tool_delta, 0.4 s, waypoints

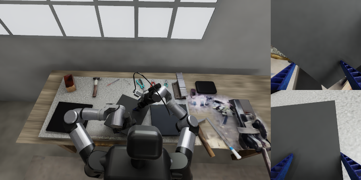R 2 1036 574, -63 76 16, 39 14 91, 103. L -70 1036 371, 9 99 13, 90 -13 41, 103. Camera 1115, 0 82 57, 100 0 0

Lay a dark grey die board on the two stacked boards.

R441504446485505520500 L499553500493499529500
